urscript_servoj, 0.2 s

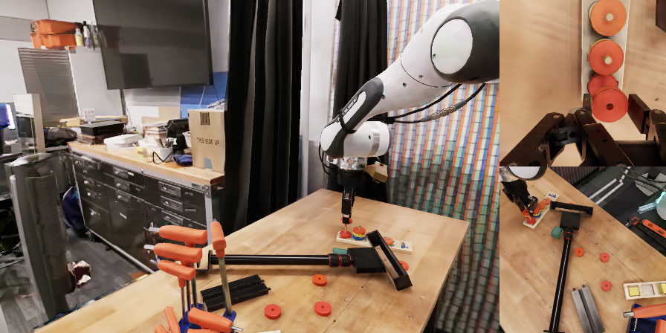R joints -26 29 -9 -103 7 132 -60, 541 -366 76, 0 0 -100, -36 93 0, 35. Camera 153 463 475, 68 -69 -25, -72 -70 -2
servoj([-0.4552, 0.5025, -0.1586, -1.8021, 0.1268, 2.2987, -1.0430])
rq_move(141)

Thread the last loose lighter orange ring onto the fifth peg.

servoj([-0.4558, 0.5069, -0.1580, -1.8049, 0.1276, 2.3066, -1.0440])
rq_move(254)
